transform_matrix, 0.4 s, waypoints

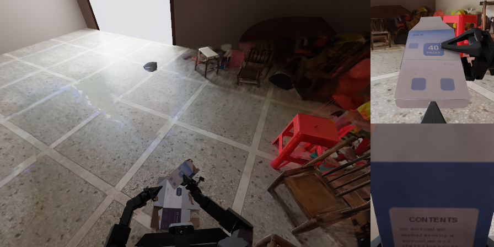R 514 -38 325, 89 45 1, 23 -44 -87, 62. L 447 145 326, 48 -87 12, -87 -49 -2, 0. Camera -48 -16 1464, 70 -3 -71, -5 -100 -1
right matrix: 0.386 0.233 0.893 0.514 -0.776 -0.442 0.450 -0.038 0.500 -0.866 0.010 0.325; gripper: 0.062
left matrix: -0.075 -0.873 0.482 0.447 0.098 -0.488 -0.868 0.145 0.992 -0.018 0.122 0.326; gripper: 0.000

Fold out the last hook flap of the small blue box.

right matrix: 0.411 -0.118 0.904 0.515 -0.863 0.270 0.427 -0.040 -0.295 -0.955 0.009 0.322; gripper: 0.052
left matrix: -0.073 -0.875 0.478 0.447 0.095 -0.483 -0.870 0.144 0.993 -0.019 0.118 0.325
